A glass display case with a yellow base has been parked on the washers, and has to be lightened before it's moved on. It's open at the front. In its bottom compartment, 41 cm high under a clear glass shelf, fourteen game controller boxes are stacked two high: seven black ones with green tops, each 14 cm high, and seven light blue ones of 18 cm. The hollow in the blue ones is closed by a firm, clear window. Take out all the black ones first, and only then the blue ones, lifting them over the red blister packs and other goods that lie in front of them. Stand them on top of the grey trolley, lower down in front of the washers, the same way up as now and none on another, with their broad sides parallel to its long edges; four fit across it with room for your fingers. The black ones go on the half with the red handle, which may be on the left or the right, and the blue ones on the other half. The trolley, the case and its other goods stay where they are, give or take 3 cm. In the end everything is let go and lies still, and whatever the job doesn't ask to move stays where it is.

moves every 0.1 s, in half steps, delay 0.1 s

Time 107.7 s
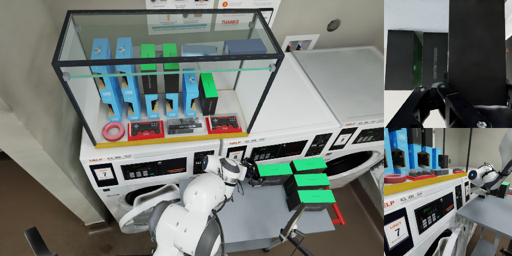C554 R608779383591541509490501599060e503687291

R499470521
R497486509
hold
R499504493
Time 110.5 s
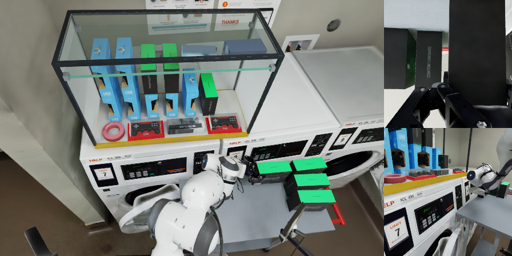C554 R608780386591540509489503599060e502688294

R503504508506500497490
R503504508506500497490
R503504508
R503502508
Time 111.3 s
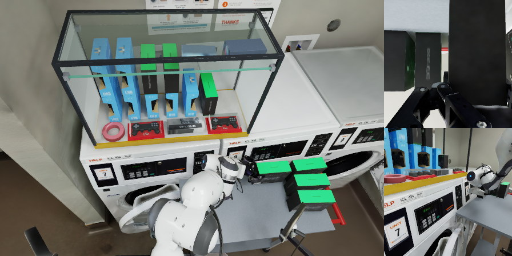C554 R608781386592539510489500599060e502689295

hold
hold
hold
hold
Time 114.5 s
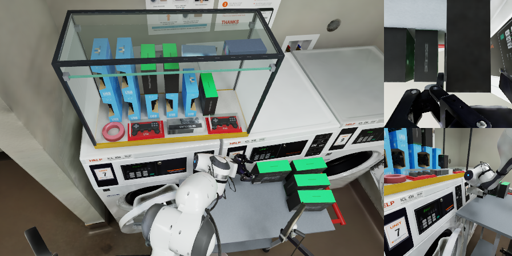C554 R597777387592538512486501599074e499685288

R415410470501488504500
R418398464500482506500
R416382454501474507500
R416368448501468507500
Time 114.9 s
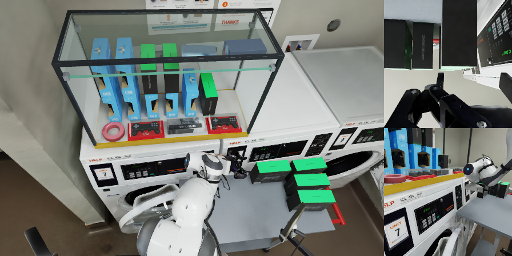C554 R585766386590539518480502598074e499679276

R410356443500460508500
R407350440499454510500
R430388448500464506500
R435392455501460507500
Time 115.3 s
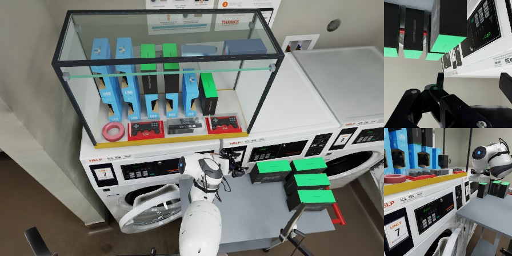C554 R574748382583544533462502593074e505675252

R436396465500456506500
R436390482499450504500
R439386488501446504500
R446396498500446506500
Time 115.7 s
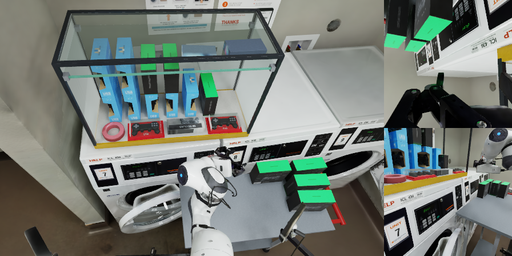C554 R565733379573547551442502581074e512678232

R452410506500444506500
R456424522500446506500
R458430537501446504500
R458436557501446504500
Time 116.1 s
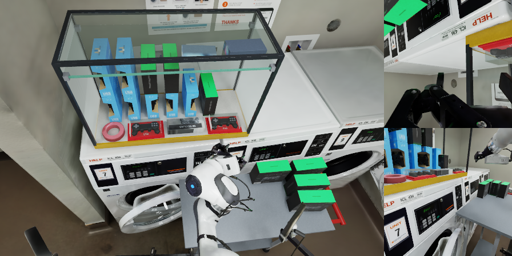C554 R558721381554549569420502561074e520683222

R458440571503446503500
R460450584504450501500e557508550
R460458589504454501500e559508563
R465466581504464501500
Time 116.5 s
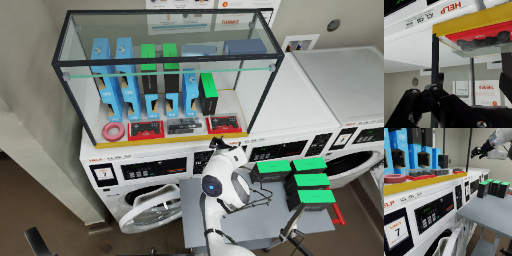C554 R552716391531549582406500535074e529685225

R468470587503468500500
R467472591501470499500
R468470592501470499500
R470468596501472499500
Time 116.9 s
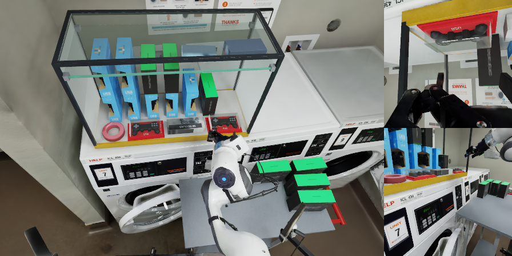C554 R546715403514549586401500517074e537688234

R468464598501474499500
R468462595501474501500
R468466595500476503500
R470470594497476503500
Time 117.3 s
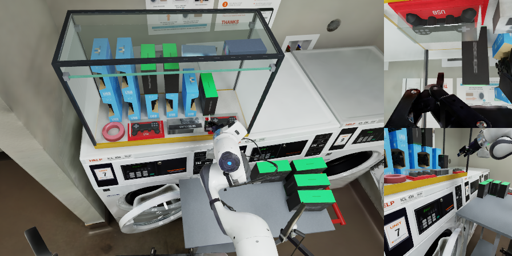C554 R541714417503549587400502503074e543690248

R473474588496478504500
R481474565497484506500
R486480557499486507500
R492484548500490508500
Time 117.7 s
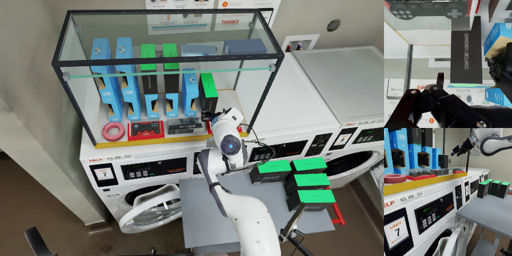C554 R536713429496551586400503494074e547694260

R495486545500490508500
R493484541500492508500
R495482531501494507500
R496480527501494507500
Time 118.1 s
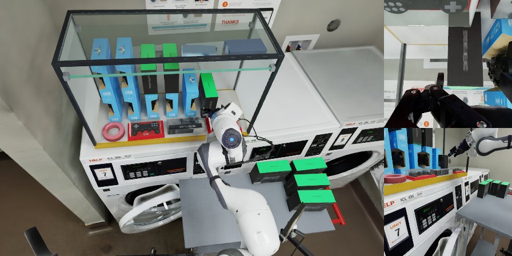C554 R535715435493552585400503491074e548697267

R499482521501496507500
R500482520501496507500
R499482521501496507500
R499482521501496507500
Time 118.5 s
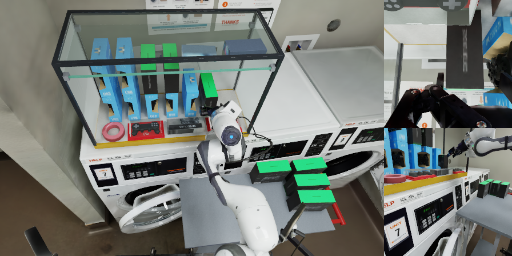C554 R534716438493552585401503490074e548698270

R499482521501496507500
R500480517501498507500
R502478513501498507500
R503476508501498507500
